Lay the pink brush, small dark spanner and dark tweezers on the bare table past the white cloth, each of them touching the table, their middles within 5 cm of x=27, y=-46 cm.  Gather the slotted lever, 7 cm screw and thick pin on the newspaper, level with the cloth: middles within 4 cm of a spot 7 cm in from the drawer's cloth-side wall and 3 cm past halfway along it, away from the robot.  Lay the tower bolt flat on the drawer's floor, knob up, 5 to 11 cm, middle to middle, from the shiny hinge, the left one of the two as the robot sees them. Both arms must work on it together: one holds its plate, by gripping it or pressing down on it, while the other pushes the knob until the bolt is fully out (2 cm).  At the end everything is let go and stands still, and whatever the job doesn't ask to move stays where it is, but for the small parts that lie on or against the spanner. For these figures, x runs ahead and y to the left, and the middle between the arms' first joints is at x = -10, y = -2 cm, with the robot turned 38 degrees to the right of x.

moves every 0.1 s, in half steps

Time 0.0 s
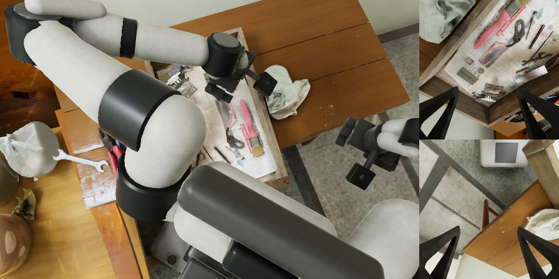C575 R589691293498600502413497550089e612635213 L512691337499600500452499412090e437602317

R452510519499484494460 L446498510500520500500
R402520540499466492460 L390498519500542500500
R371516563502458494460e491524609 L342498531502544504500
R393506571505460489476e496488623 L341496533502542504500
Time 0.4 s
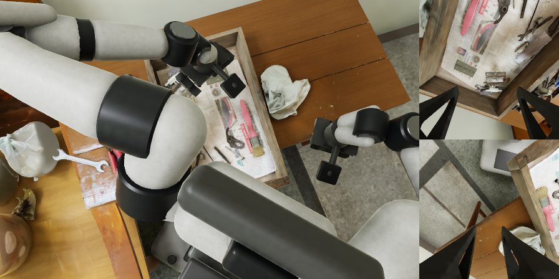C575 R571697297501600498405502531040e611642223 L497690340502600500431501427090e429592305

R399504572505460486492 L347496528500544503500
R385508570504460491500 L354496528503544502500
R383514566503456490500 L409500516502524501500
R384518565502452487500e438486640 L469500505
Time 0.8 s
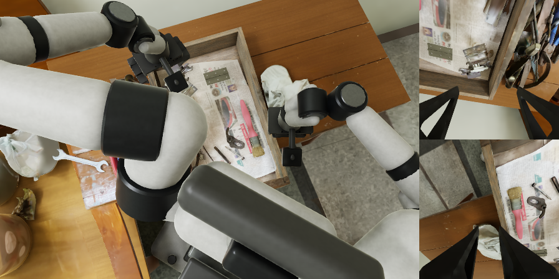C575 R547702310511599500401511499031e603642251 L469690346499600501415500448090e425582293

R396542558502456487500e426500624 L505502496
R401562552501460491500 L508502496
R436572530500476497500 L505502496
R460576508499488502500e459524527 L505502496
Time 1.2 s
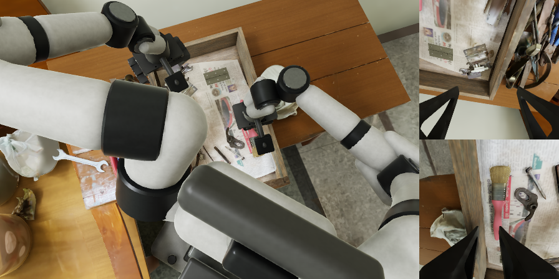C575 R532714319518598506405519477031e590645269 L470690346499600501415500448090e425583293

R482546497e485504511 L504500498
R498518499
R501496508
R499496504
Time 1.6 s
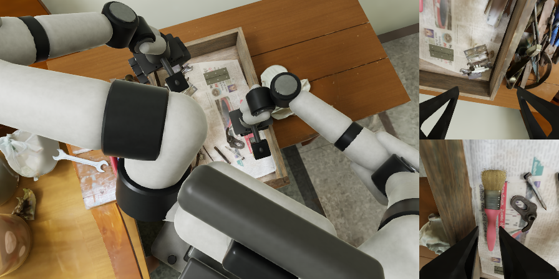C575 R531719318518598505405519475031e588646269 L470690346500600501414500448090e425583293

R499496504
R499496504
R499498504
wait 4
R498524503
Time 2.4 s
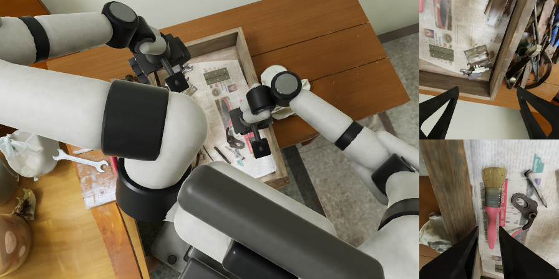C575 R531719319517598505405518475031e588646270 L470690346500600501414500448090e425583293

R497550508
R499552504
R494544491e489498509
R494524495e495484514
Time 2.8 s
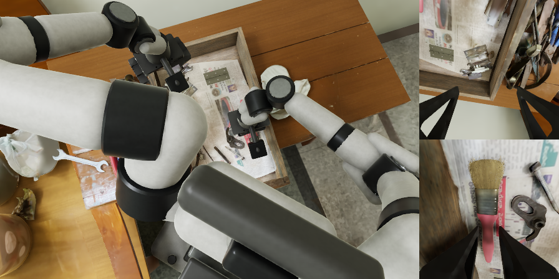C575 R530727319516599504404516476031e585648270 L470690346500600501414500448090e425583293

R501512498
R504504505501498498469
R503504500500498500469
R502502497500498500483
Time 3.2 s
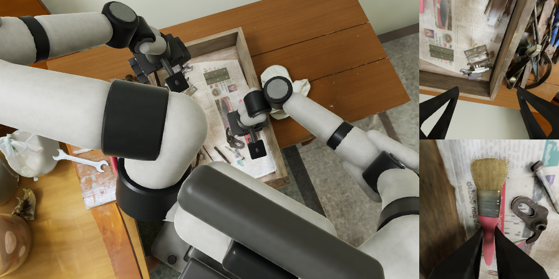C575 R530728319516599504404517476017e585647271 L470690346500600501414500448090e425583293

R502502497500500500483
R502504497498500499483
R501494498
R502484497
R503454500
R503426500
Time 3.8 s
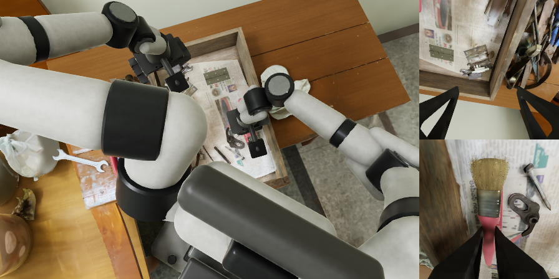C575 R529722319515599504405516475017e586645272 L470690346500600501414500448090e425583293

R506448502e516450512
R510484503e509468509
R507502497
R502502497
